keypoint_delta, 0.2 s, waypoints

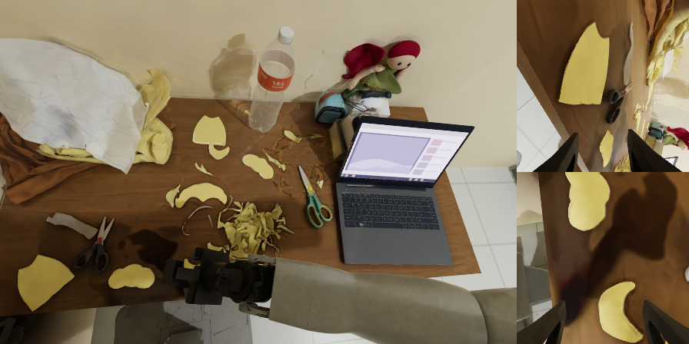R -60 639 -14, -58 82 4, 12 3 99, 62. L -389 626 -112, 18 50 85, 11 -86 49, 39. Camera 693, 14 92 36, 99 -15 0

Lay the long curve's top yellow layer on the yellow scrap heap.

R505477548506502486489497496 L500500500501496502500504498
